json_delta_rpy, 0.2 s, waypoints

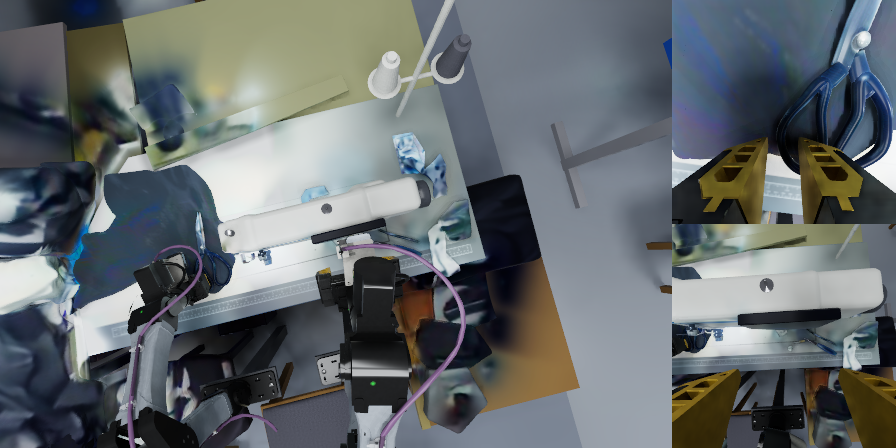R 268 -210 305, 47 -3 -88, -4 -100 1, 93. L 311 214 20, 19 3 -98, 16 -99 0, 27. Camera 309 -182 952, 8 -2 -100, -24 -97 0

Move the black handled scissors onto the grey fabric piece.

{"left": {"position": {"x": 0.2, "y": 1.0, "z": 0.6}, "rotation": {"roll": -0.1, "pitch": -0.5, "yaw": -0.3}, "grip": 0.00}}
